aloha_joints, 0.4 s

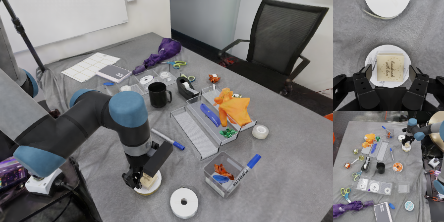R joints -243 -64 112 -139 -90 6, 370 -428 59, 0 0 -100, -93 -36 0, 65. Camera 273 -730 604, 40 62 -68, 81 -58 -6
[-4.239, -1.109, 1.953, -2.418, -1.569, 0.108, 0.76]

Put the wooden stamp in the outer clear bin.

[-4.238, -1.100, 1.957, -2.429, -1.569, 0.108, 0.29]
